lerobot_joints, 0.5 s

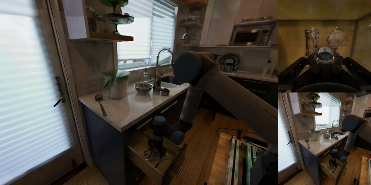R joints -187 -28 112 -175 -90 83, 525 68 -270, 0 0 -100, -100 0 0, 64. Camera 238 585 432, 62 -69 -37, -74 -67 2
{"j1.pos": -187.3, "j2.pos": -27.5, "j3.pos": 112.3, "j4.pos": -174.6, "j5.pos": -89.9, "j6.pos": 82.8, "grip.pos": 75}

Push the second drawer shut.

{"j1.pos": -187.8, "j2.pos": -47.1, "j3.pos": 120.9, "j4.pos": -162.9, "j5.pos": -89.6, "j6.pos": 65.7, "grip.pos": 75}
